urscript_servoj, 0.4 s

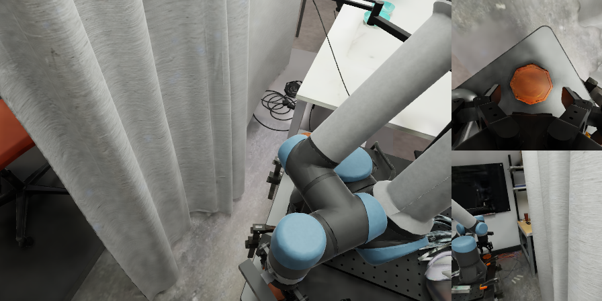R joints -136 -108 160 -140 -90 -10, 48 233 40, -2 -3 -100, 81 -59 0, 80. Camera 96 429 734, 24 -58 -78, -92 -38 0
servoj([-2.3653, -1.8825, 2.8005, -2.4463, -1.5754, -0.1682])
rq_move(14)

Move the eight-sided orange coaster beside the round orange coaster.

servoj([-2.3581, -1.7414, 2.8311, -2.6095, -1.5824, -0.1593])
rq_move(12)
